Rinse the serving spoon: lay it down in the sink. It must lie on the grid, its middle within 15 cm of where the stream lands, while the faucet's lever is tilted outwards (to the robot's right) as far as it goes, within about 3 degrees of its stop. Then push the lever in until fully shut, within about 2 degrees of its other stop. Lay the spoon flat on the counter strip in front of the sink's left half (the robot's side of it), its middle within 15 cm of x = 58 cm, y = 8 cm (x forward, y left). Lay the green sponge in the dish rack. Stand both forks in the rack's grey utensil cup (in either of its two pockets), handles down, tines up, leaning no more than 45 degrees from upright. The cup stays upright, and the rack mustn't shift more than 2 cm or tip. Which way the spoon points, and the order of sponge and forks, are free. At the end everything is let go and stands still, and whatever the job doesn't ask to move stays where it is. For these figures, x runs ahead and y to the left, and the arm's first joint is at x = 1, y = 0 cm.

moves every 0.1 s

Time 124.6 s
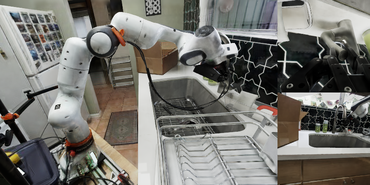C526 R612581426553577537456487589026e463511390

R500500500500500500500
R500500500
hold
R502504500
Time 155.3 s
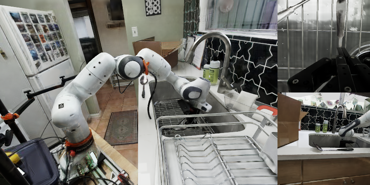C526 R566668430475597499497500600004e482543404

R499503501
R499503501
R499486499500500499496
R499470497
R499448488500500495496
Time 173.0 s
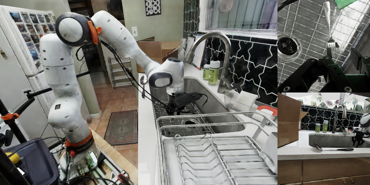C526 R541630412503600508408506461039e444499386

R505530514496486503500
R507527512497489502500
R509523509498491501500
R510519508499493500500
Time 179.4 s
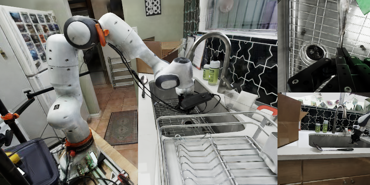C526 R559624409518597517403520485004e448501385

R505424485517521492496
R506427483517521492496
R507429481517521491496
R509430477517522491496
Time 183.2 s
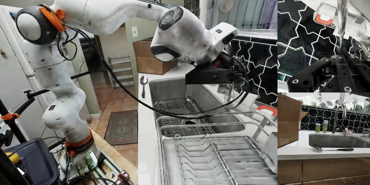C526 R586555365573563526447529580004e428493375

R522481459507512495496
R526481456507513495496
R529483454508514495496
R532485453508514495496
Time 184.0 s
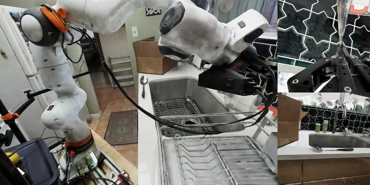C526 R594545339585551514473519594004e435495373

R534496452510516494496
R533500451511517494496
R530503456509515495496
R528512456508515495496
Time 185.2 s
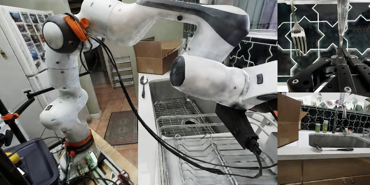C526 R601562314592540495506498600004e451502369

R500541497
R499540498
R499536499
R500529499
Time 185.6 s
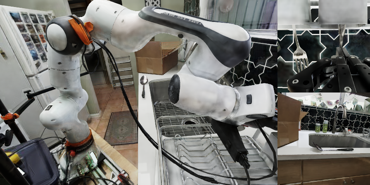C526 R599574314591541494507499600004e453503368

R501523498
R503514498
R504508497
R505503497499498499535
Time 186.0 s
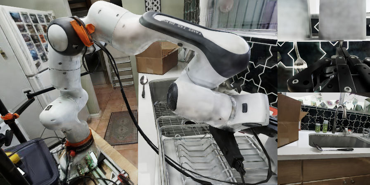C526 R598578314591541494507499600005e454504368

R505502498499498499535
R505502498499498499533
R505502498499498499524
R505503498499499499515
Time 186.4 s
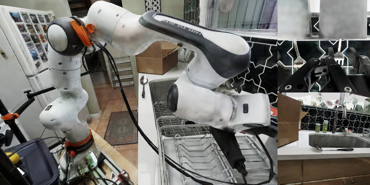C526 R599578314591540495506500600036e454504368

R504503498499499500507
R504502499
R504500500
R503499500
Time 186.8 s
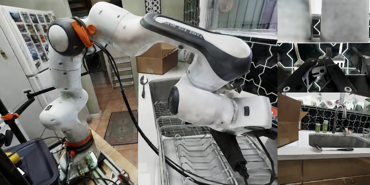C526 R599579314592540495505500600039e455505367

R503498500
R502499500
hold
hold
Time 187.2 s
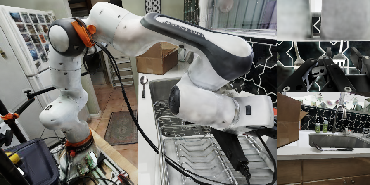C526 R600578314592540495505500600039e455505367

R490495501
R480488501
R467478503500500503500
R455470507501500505500
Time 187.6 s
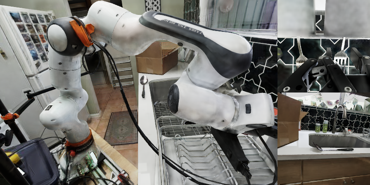C526 R598576313591540495505502600039e453504368

R454466515502501511500
R458468520503501515500
R467475522503501514500
R472481523504501514500
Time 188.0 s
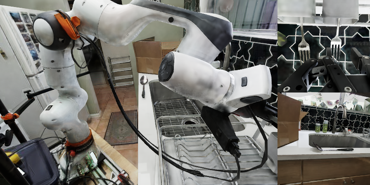C526 R591566315586552495504502600039e444499370

R475490518504502512500
R475490515503502513500
R476492512503502511500
R474487515503502514500
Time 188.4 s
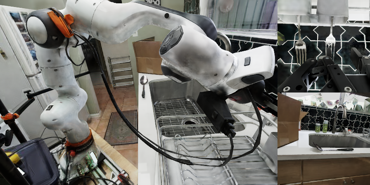C526 R588563318578562495504503600039e439497371

R471483519504501518500
R473486516504501514500
R477490512504502509500
R482496508504502504500
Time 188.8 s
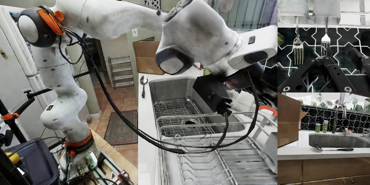C526 R584558321571571495504503600039e435495371

R485502506503501503500
R487504506503501502500
R488503506502501502500
R489501506
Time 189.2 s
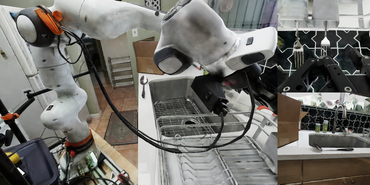C526 R583559321569572495505501600039e434495371

R491499505
R494498503
R497498501
hold
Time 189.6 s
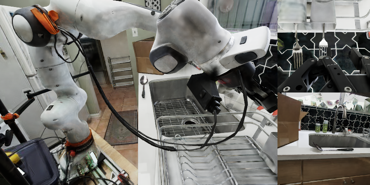C526 R580558323569572496505500600039e431494371

R502501499
R503501499
R503501499
R503501499
R503501499
R503501499
R503501498
R503501498
R499505512498497504500
R494509526496494507500
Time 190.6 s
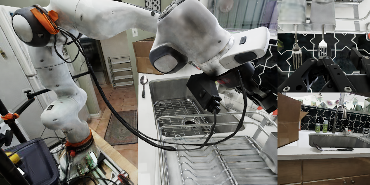C526 R580560324567574496504502600039e431494371

R493509531496493508500
R489511538496492509540
R484512541495492510540
R479512544495491511540
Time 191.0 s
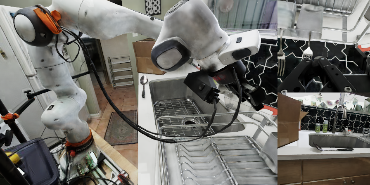C526 R579564334560580497495508600056e431494372

R477512546495490511536
R476512547495490511528
R475512545495490511519
R475514544494490511510
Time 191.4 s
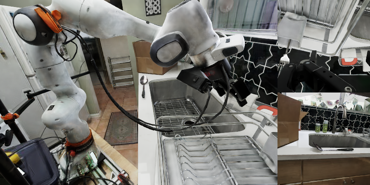C526 R575569346551586497485512598086e429493374

R475515544494490511500
R476516543494491511500
R476517543494491512500
R476519542494490512500
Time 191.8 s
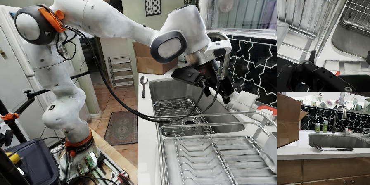C526 R569575360539592495472517595088e428493376

R477519540494490511500
R477523537494490512500
R478526535494490512500
R481526530494491512500
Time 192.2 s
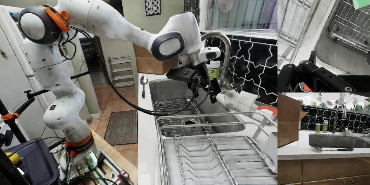C526 R563583372527596492460518590088e428493377

R483531526494490512500
R484536523493489513500
R487534519494490512500
R488538517494489512500
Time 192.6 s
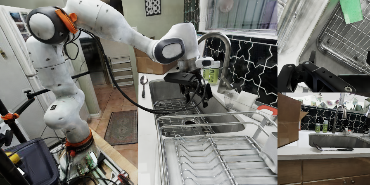C526 R557593378516598488450519584088e432494379

R488540514494488513500
R490536511494489512500
R491538509494488513500
R492540507494487513500
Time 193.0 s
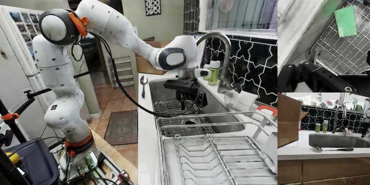C526 R553604381506598482441518579088e438496380

R494538506494488512500
R495540504494488513500
R495542504494488513500
R495541503495488513500
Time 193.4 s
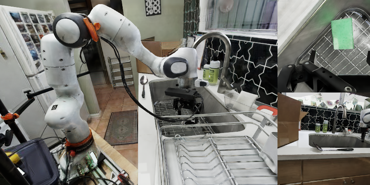C526 R549618381495597475430515570088e446499382

R496543503495488513500
R496544503495488513500
R497542504496489512500
R499531504497491509500
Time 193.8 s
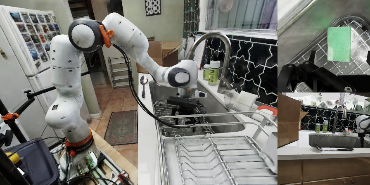C526 R546631381487594468423510563088e455504384

R501526504498493507500
R502521503499494506500
R502518503499495505500
R502516503500496504500
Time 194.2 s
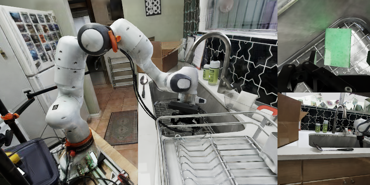C526 R545639381483592465420508559088e460508386

R502514504500496504500
R503511504500496503500
R503510504500496503500
R503509504500497503500
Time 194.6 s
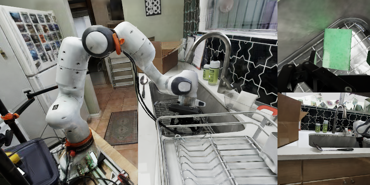C526 R544643381482591464419507558088e462510386

R503509504501497503500
R503509503501497502500
R503506503501497502500
R504503503501497501500
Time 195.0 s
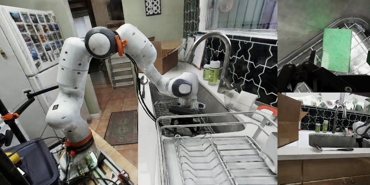C526 R544645381481591463418506557088e464511387

R504501504
R504500504
R504499504
R504499504
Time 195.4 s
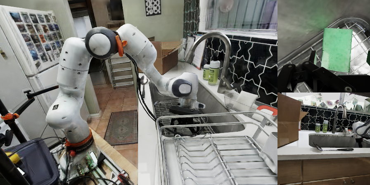C526 R544645381481591463417506556088e464511387

R504500503
R502501503
R501501502
R500501502
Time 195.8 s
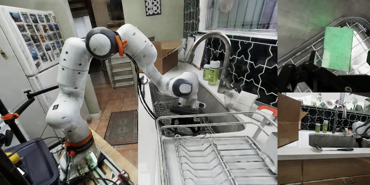C526 R545645381481591463417505555088e464511387

R500501502
R499501502
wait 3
R500513501501503502500
R501526502501505503500
R503539501500507504500
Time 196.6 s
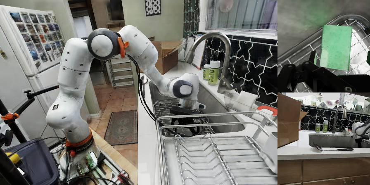C526 R545648383479591464417503556088e466514387

R505548500500509505500
R506540499499508503500
R507537498499507502500
R507533498499507501500
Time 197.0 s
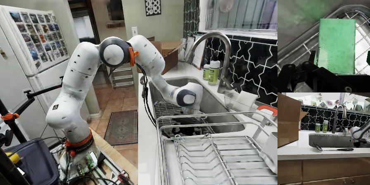C526 R545661383473590466420499560088e474522388

R506528498499506501500
R506525498499504500500
R505519498499503499500
R504514498499503499500
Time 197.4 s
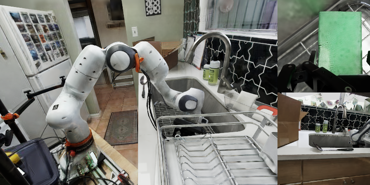C526 R546668383471590466422498562088e478527389

R504508498499503498500
R503503497499503498500
R503501497499502498460
R502500497499502498460
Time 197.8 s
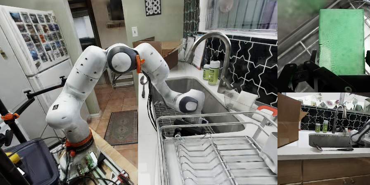C526 R546670383471590466422498562080e479528389

R502500498499502498460
R502500497499502498460
R500501497499502499466
R500501497499501499466
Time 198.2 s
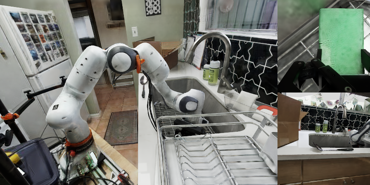C526 R546669383471590466423499564069e479528389

R500501497499501499466
R500501498
R500501498
R500501498
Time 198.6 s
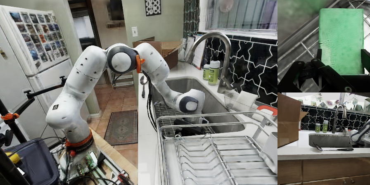C526 R547669383471590466424500564069e479528389

R500501498
R499484499
R499467500500500500490
R499444501500503500490
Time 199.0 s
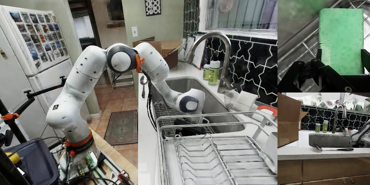C526 R548668383472590466424501565069e478527389

R497422502501505500490
R493430502501505501490
R489424505501506502490
R485423507501508502490
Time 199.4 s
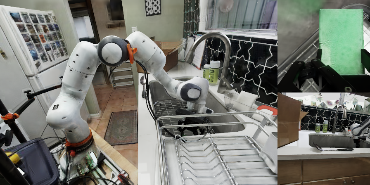C526 R550650382473591468428503569069e472519388

R485418509501511503490
R486412510502513502490
R488408512502515501490
R489431511501511501490
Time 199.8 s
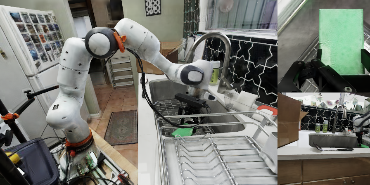C526 R549627383470591473437503578069e464511386

R489432511501511501490
R489431510501513502490
R490422509502516502490
R492414503502517501490
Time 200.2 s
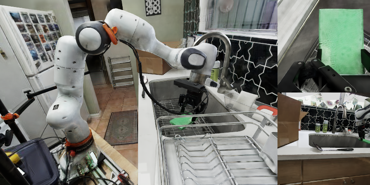C526 R549609384468592477449503586069e458507385

R493410497502517501490
R493413487502516501490
R494417479502516501490
R494441485503511502490
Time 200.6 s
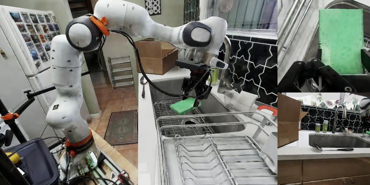C526 R549586378467593483463504593069e454504383

R493464494503506502490
R492483503502503503490
R492491509502501504490
R491492510502500504490
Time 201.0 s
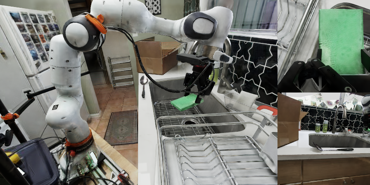C526 R549581375466593485467503594069e454503382

R492492510502500504490
R494493508
R497494504
R499497501
